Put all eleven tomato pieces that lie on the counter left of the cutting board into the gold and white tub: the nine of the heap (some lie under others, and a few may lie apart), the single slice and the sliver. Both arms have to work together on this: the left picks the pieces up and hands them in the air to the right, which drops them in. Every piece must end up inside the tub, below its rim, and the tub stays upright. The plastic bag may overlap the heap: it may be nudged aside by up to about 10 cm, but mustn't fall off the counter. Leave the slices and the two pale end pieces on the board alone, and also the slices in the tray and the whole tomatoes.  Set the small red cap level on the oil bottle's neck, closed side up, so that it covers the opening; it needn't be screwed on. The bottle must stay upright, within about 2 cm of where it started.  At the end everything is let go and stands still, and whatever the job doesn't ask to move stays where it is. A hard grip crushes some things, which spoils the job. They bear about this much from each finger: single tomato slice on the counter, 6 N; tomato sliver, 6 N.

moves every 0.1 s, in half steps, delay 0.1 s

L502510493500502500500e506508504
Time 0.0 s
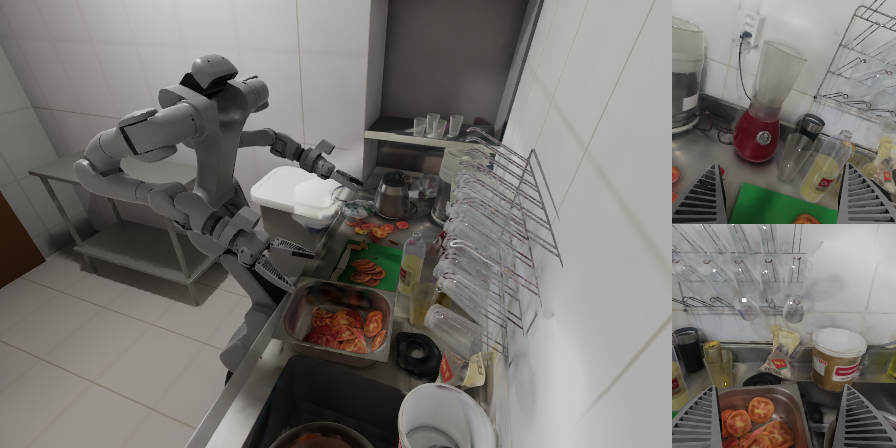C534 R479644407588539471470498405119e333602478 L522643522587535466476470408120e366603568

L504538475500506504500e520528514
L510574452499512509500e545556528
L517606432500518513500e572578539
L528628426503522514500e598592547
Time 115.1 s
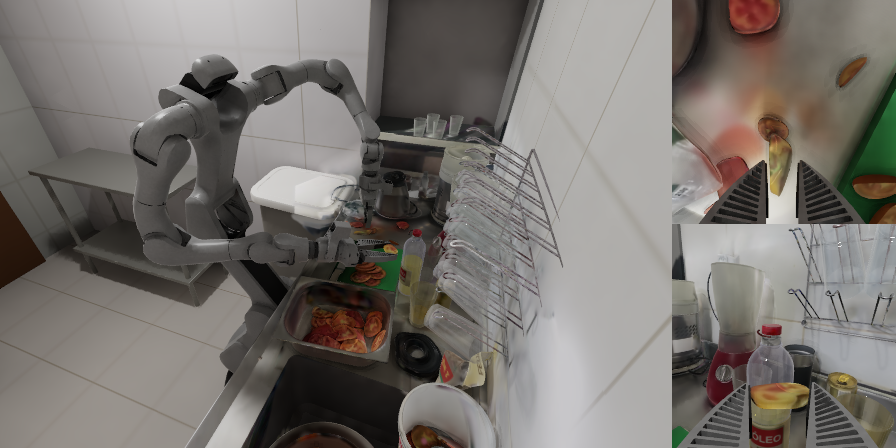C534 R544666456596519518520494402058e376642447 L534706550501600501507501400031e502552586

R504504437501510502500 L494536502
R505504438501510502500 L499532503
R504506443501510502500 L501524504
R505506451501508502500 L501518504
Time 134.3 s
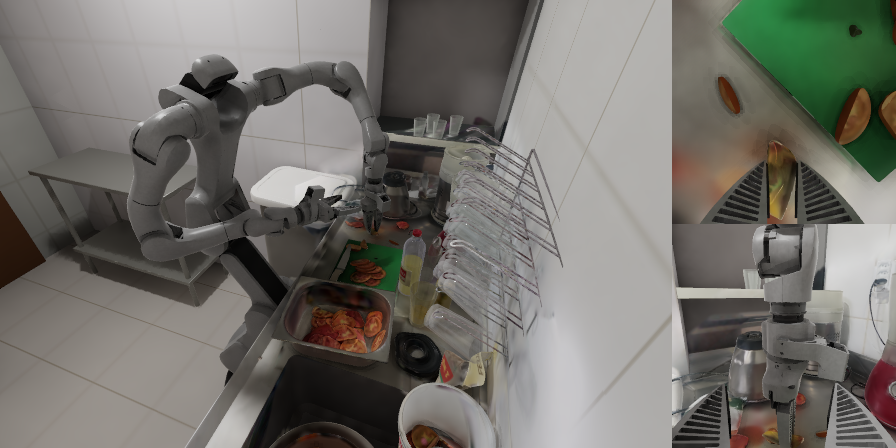C534 R512662527575519564565498424102e367640448 L539707541503600500410503457028e509551573

L490424497499490503500e473466542
L490422497500490500500e471470543
L490452502501494502500
L491452499499494503500
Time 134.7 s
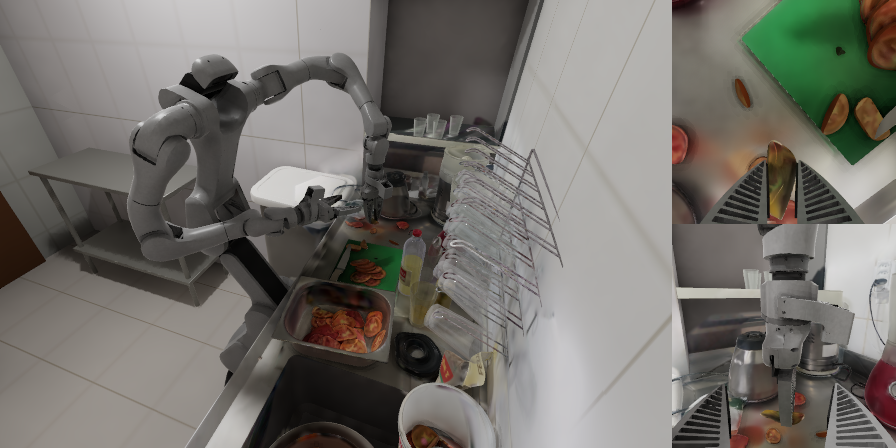C534 R512662527575519564565498424102e367640448 L538693541503600501412503452028e504544580

L488436496499492503500
L492424495498490501500
L497450497
L495456498500496500500
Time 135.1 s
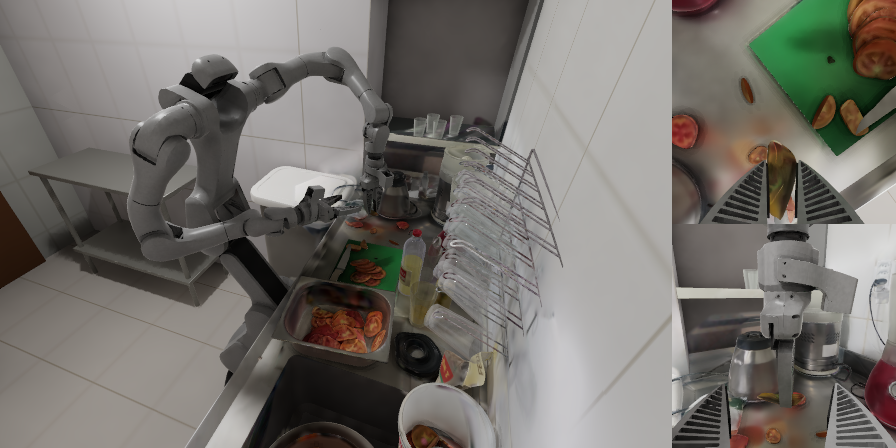C534 R512662527575519564565498424102e367640448 L537682540502600500415502448028e501539583

L489452498501494502500
L492452496
L495460498498496501500
L493466498e490470495
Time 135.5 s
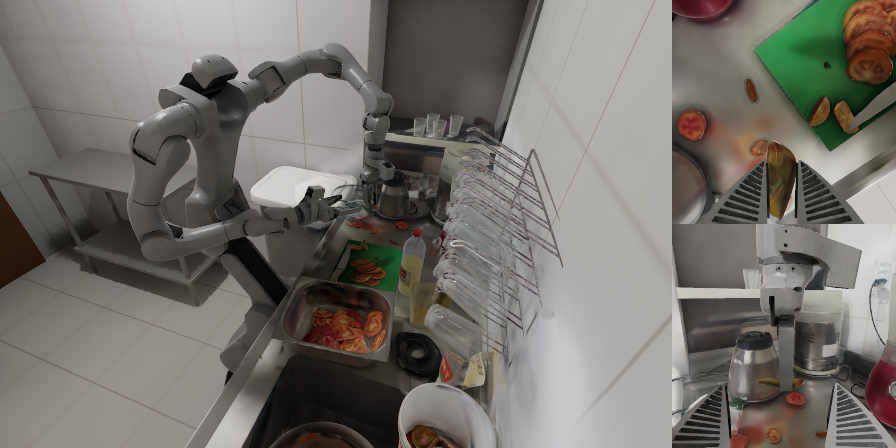C534 R512662527575519564565498424102e367640448 L536673540502600500416502445028e498535585

L493480498501496502500e495470487
L503476486
L504480494
L499482498
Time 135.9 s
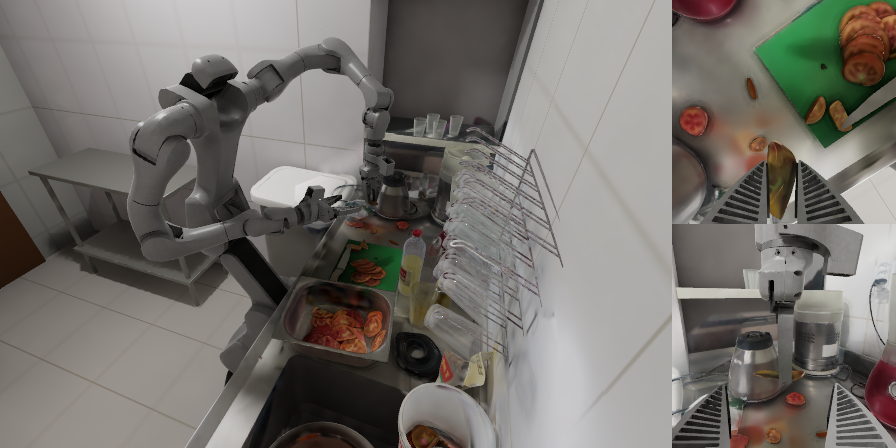C534 R512662527575519564565498424102e367640448 L535669540502600500417501444028e497531584

L496484500499498503500
L496486500e493474488
L493486498498496501500e494470485
L505480490
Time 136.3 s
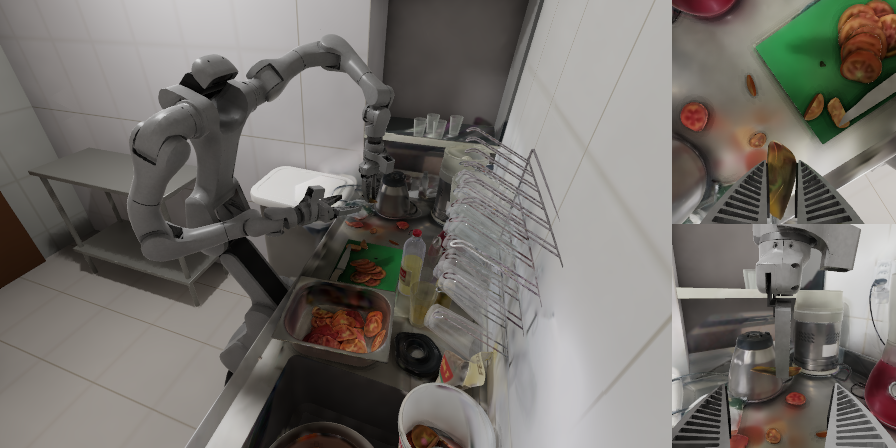C534 R512662527575519564565498424102e367640448 L534667541500600500418500443028e496529584

L503484490
L496494495
L495498498
L493500498
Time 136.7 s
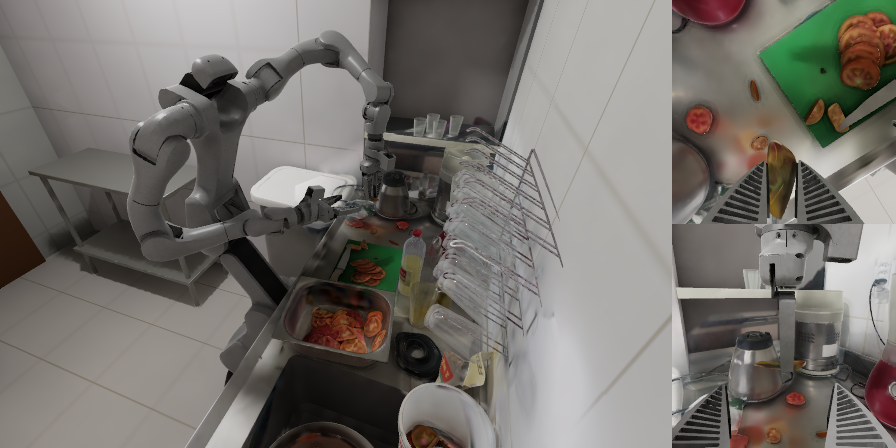C534 R512662527575519564565498424102e367640448 L536665540502600499418501442028e495526583

L493500498
L496500500
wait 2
R519504516500500500495
R537508531500500500495
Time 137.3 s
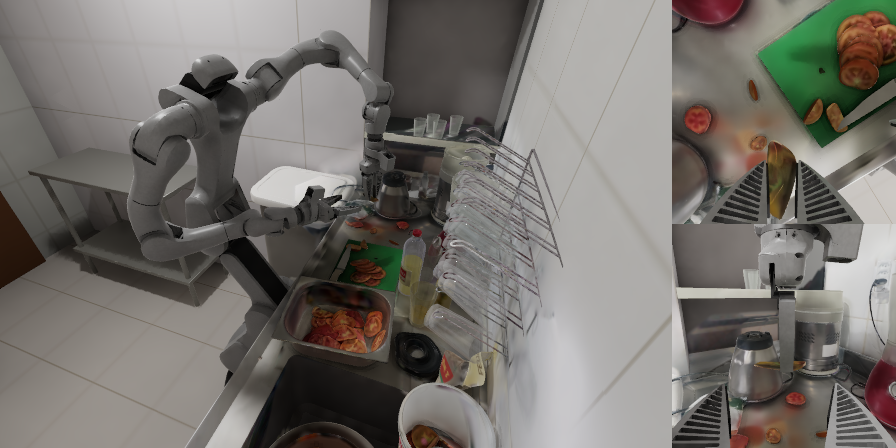C534 R512663528574520564565498424101e368640448 L535665539502600499418501442028e495526583

R551506534
R554506536 Le502490489
R554506536 Le501488487
R554508536 L505496492
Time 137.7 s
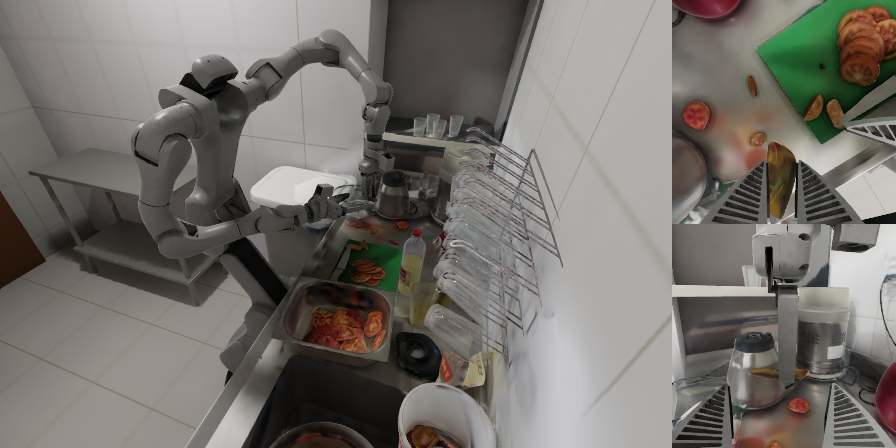C534 R521665536574519564566498424097e377642453 L535665540501600500419501442028e495525582

R551508534
R551502534
R545498530499500496500
R539498526
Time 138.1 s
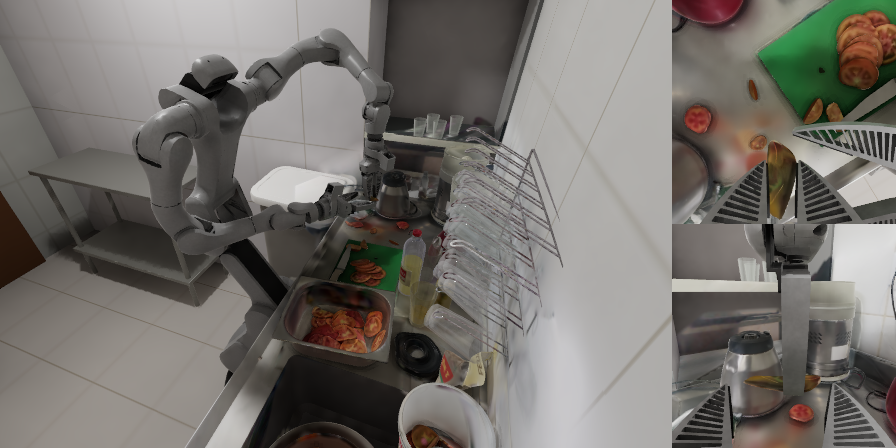C534 R530667543574520564565498424097e386642458 L535665540501600499418501442028e495525582

R530498519
R524496512
R513496506499502498488
R507494502500502500488
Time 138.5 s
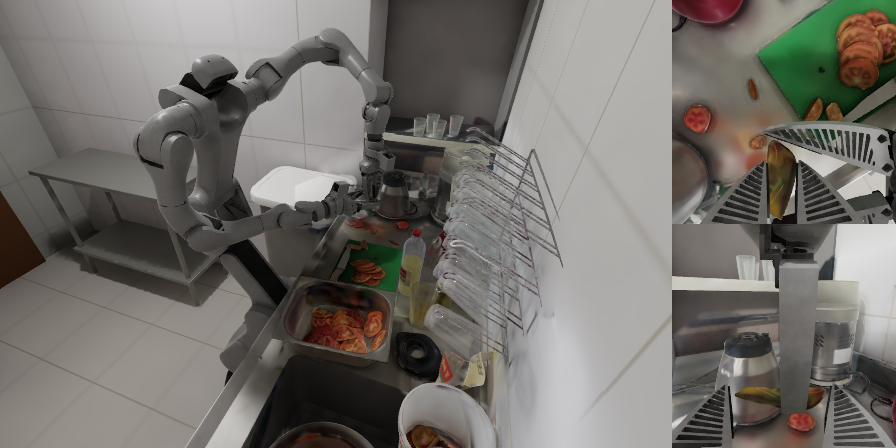C534 R534668547574520564565498424093e392642461 L535665540501600499418501442028e495525582

R504496500500500500495
R503496501
R503496501
R502496499500500500506 L500500500501500502515
R502496499 L500500500501500502515
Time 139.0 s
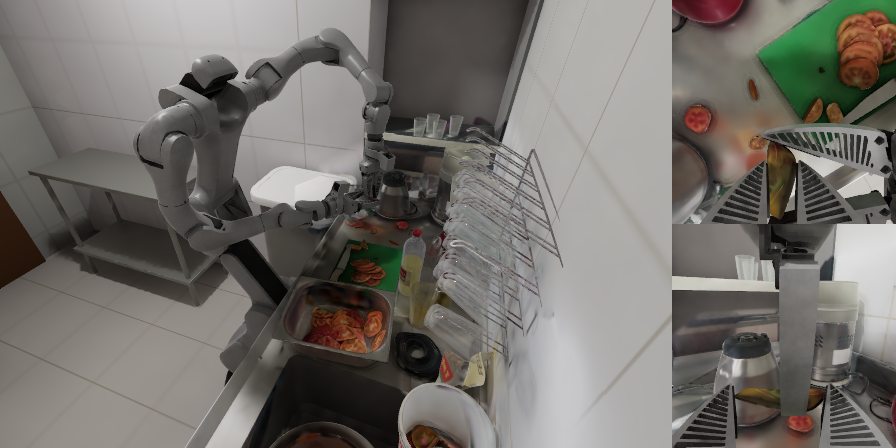C534 R535668547575520564565497424089e392642461 L535665539501600499418500442031e495524582

R502496499 L501500504500500500508
R502498499
hold
hold
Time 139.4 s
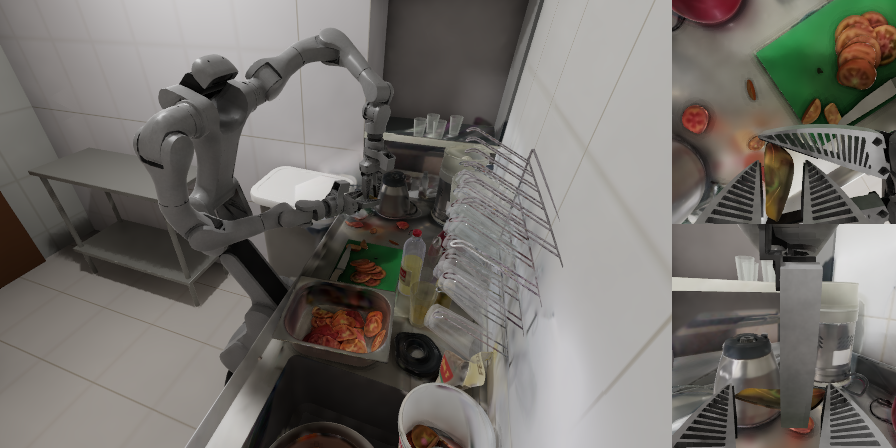C534 R535667547575520564565497424089e392642461 L535665539501600499419500442041e495524582

L501476504
L501452502
R503500473500504500500 L503460503500500500530
R506500447500510500500 L503476503500500500530
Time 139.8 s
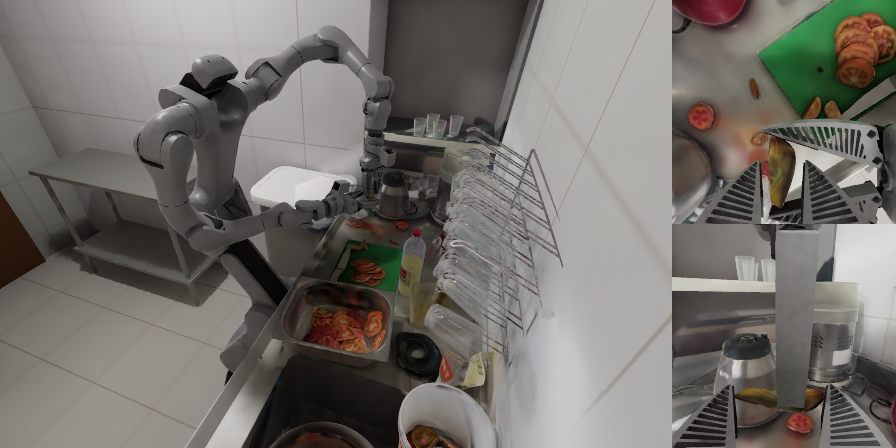C534 R535667546575520563565497424089e392642461 L535660540501600499418500442049e493522582

R503506435501512502500 L505486509500500500515
R502508435501510502500 L509488512
R502508435501510502500 L509488512
R502506435501510502500 L507488512e492488501
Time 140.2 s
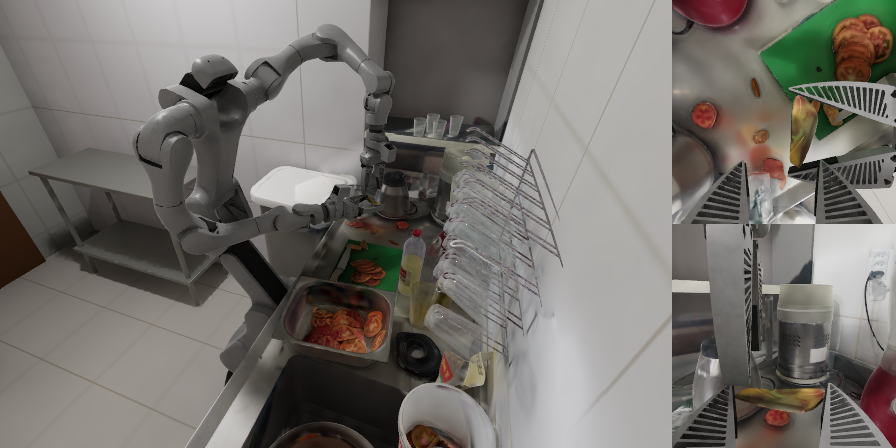C534 R537666534579519558559497419089e388642459 L535657541500600499418500443070e492521583

R502506435501512502500 L507492514499496498500e492488501
R502506435501512502500 L516492509
R500508436501510502500 L516514509499488498500
R501506434501510502500 L514538516499480498500
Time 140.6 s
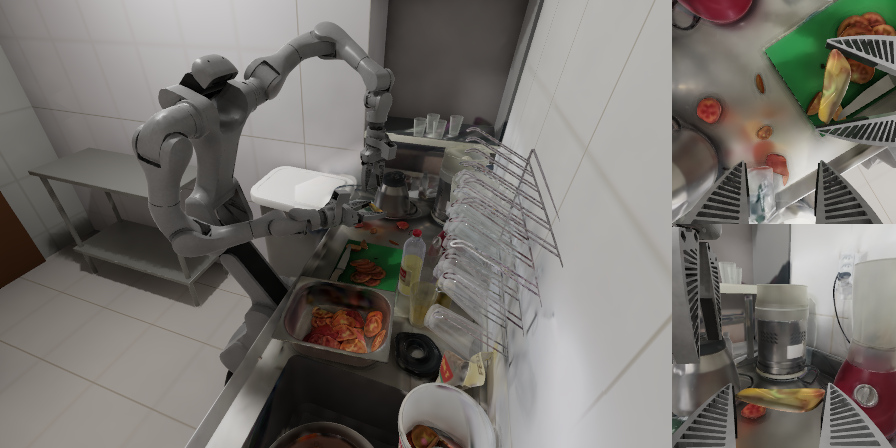C534 R538666521584520551553497415089e384643456 L536657544501600500420500441070e491520583

R502506435501512502500 L510554515500476500500
R502506435501512502500 L508560510498476501500
R502506435501510502500 L509564512500476500500e521550511
R502506435501510502500 L506564511500476500500e520554514
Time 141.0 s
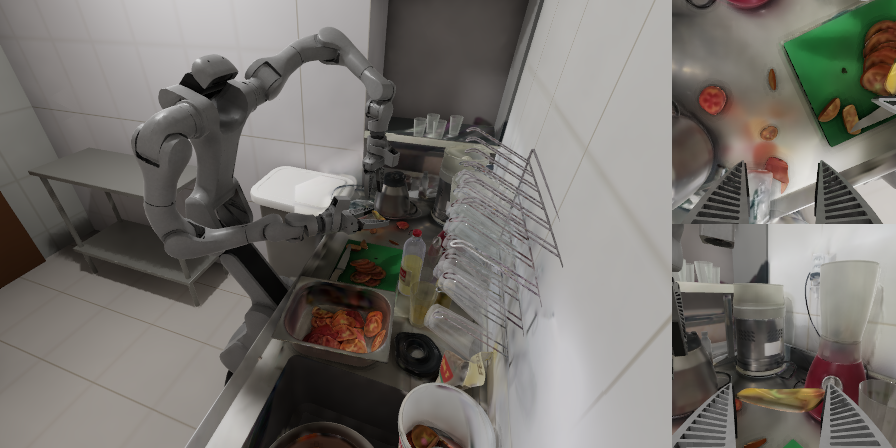C534 R540667507587520545546497411089e381643454 L539666547501600500430501429070e494525583

R502506437501512502500 L499570515499476503500
R502506435501512502500 L503568514499476503500
R502506435501510502500 L507564512500476500500
R502506435500510500500 L507564512500476500500e515550507
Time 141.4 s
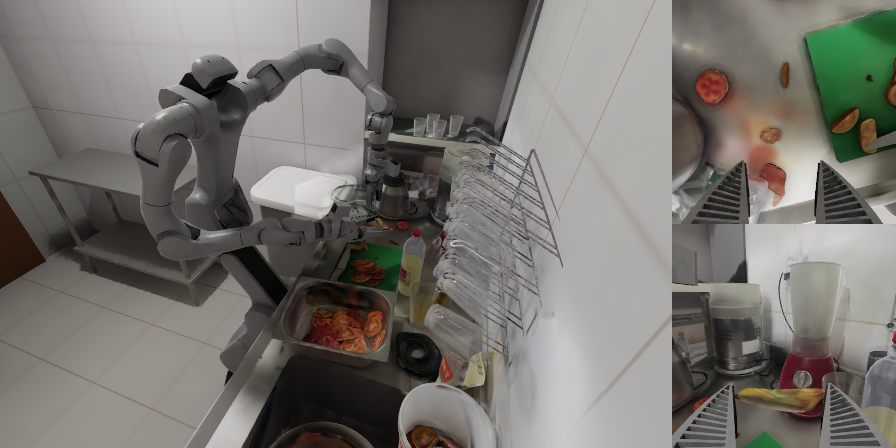C534 R541667494590520538539498408089e379642452 L540679549501600500442500418070e498534584

R502504437500512500500 L505564513500476500500e514554508
R502500437502512499500 L498570518501476502500
R499498464503506501500 L498542511501486502500
R501500468500506500500 L503536509500488500500
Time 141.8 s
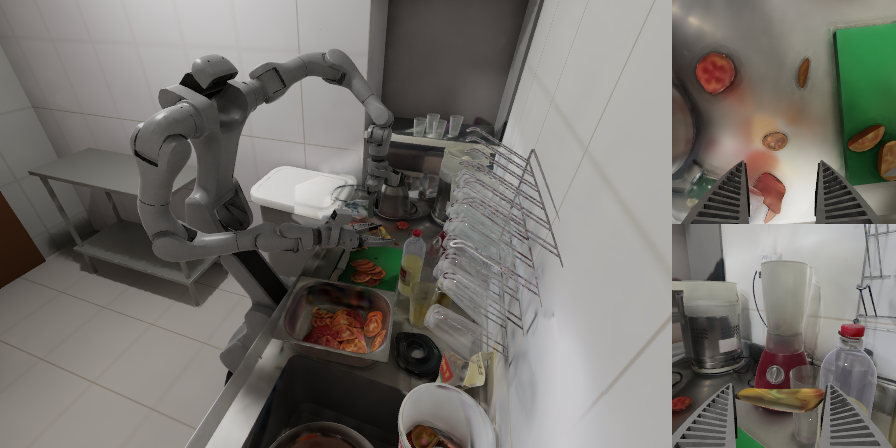C534 R542667482593520531532498405089e378642451 L541691551500600500455500411070e501543584

R502502459500506500500 L508538505500484500500
R500504460501506502500 L505538507500484500500
R499500479 L505522507500492500500e503520501
R497502482502504499500 L504516505500494500500
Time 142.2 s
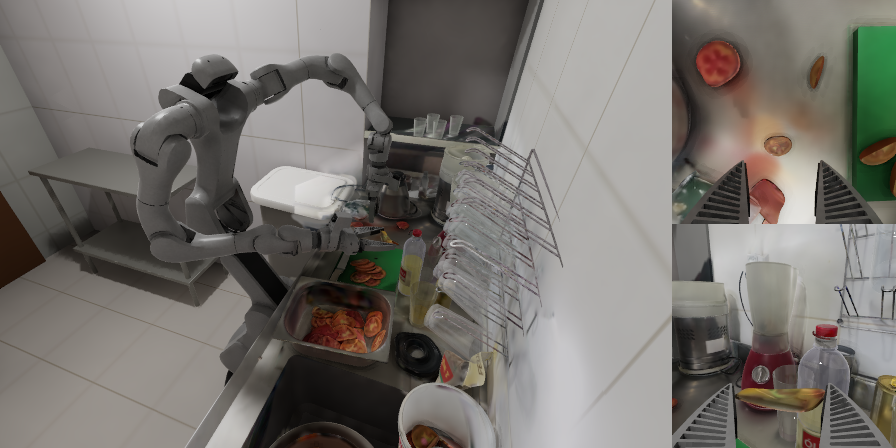C534 R543667475594521528529497404089e377642450 L542697552500600499462500407071e503546582

R499504479 L500518511502494499500
R499504479500504500500 L501516508500494500500
R500502483 L503510501
R500502483501504502500 L502508499500494500500
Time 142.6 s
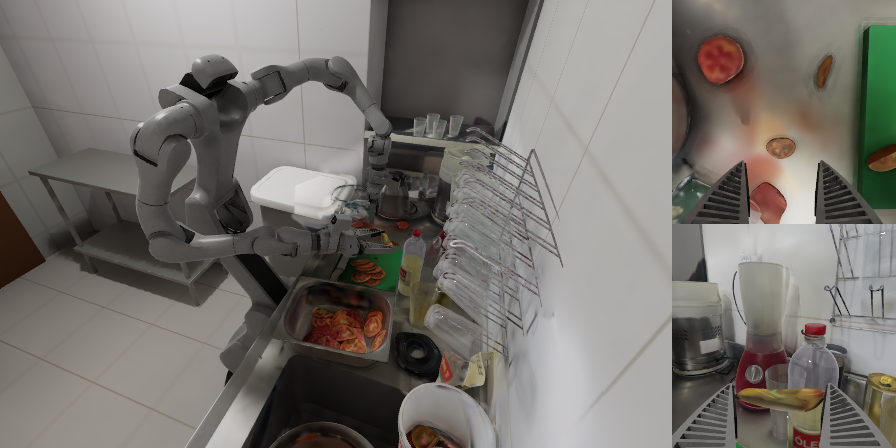C534 R543667472594520526527497404089e377642450 L542700554500600500465500406070e504549582

R499504485 L504508499
R499502485 L507508502
R499502485 L506508500499496498500
R498504490502502499500 L504506499
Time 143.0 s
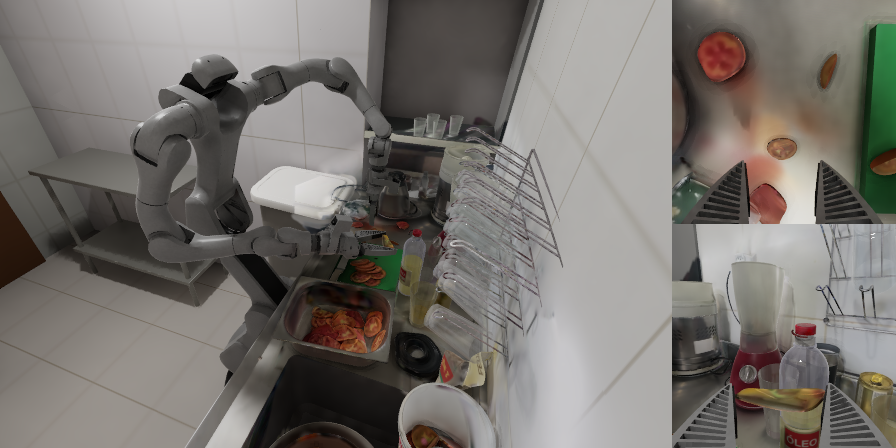C534 R543667469595521524526498403089e377642450 L542702554500600500466500406071e504549582

R498504494
R499502496
hold
hold
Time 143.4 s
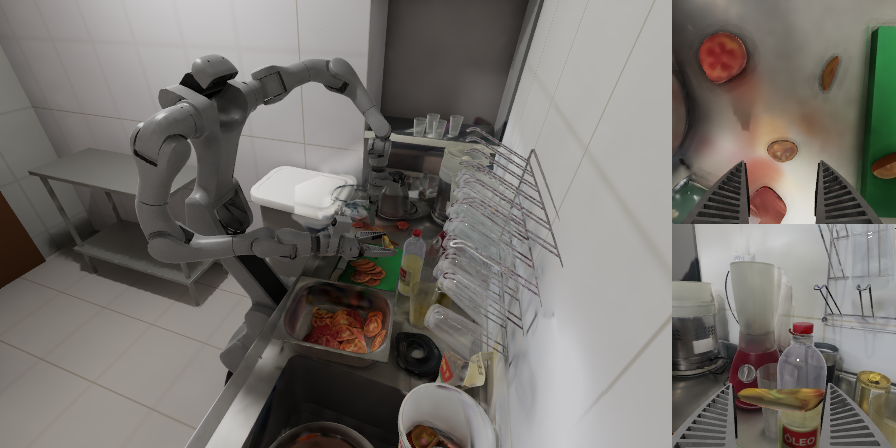C534 R543667468595521524525498403089e377642450 L542702554500600500467500406070e504550582

hold
hold
hold
hold
R503500473500504500500 L502518499500502500475
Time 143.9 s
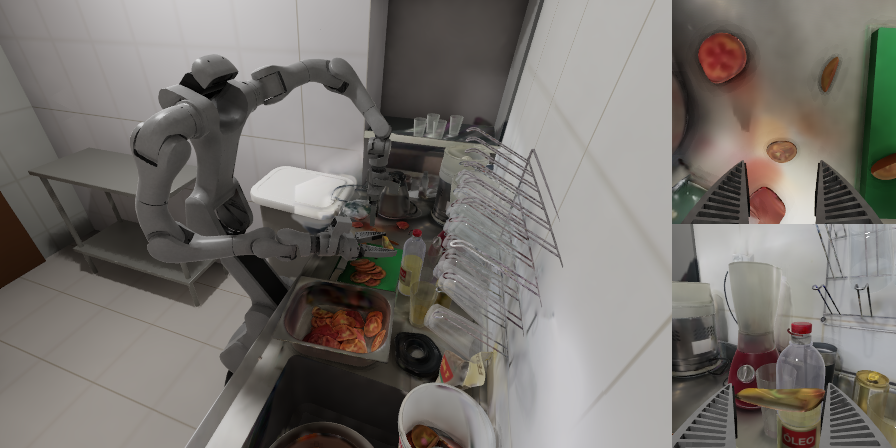C534 R543667468595520524525498403089e377642450 L542702554501600500468500405071e504550582

R504500447500508500500 L503534501500506500475
R505500438498510501500 L506538504500506500491
R505500438498510501500 L506538504500506500500
R505502438501510502500 L506534504
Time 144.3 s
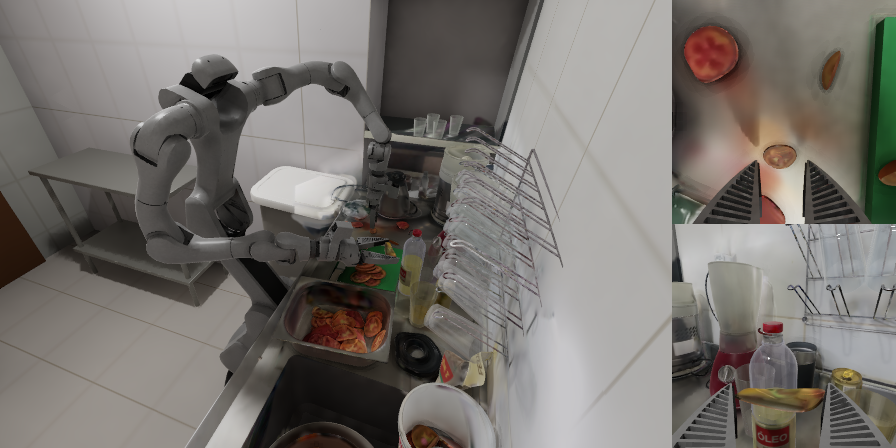C534 R544667457596520518519498402089e377642449 L542708553500600499466499406045e506553579

R503504439501510502500 L503530503
R502504465501506502500 L503518503
R502502471501506502500 L503512503
R503504463500506500500 L507512502
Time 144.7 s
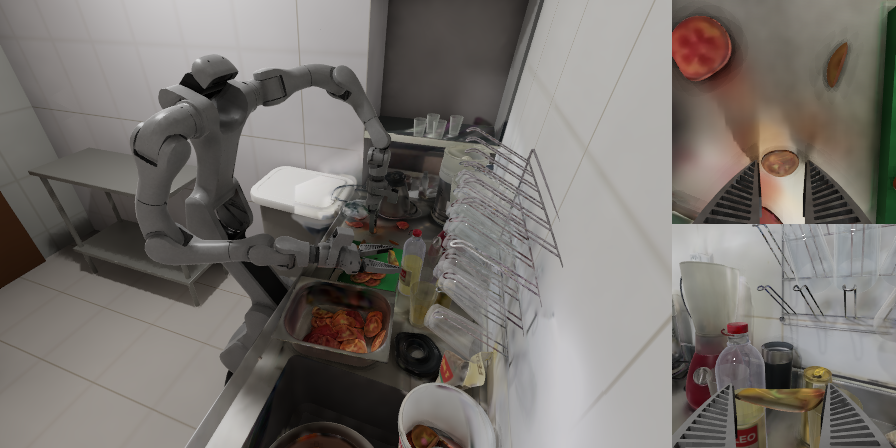C534 R545667447597521512513498401089e378643448 L542713553500600499465499406045e508556577

R503502463500506500500 L507512502
R503500480 L507506502
R503498484500502500500 L507504502
R504498482498504501500 L507504502
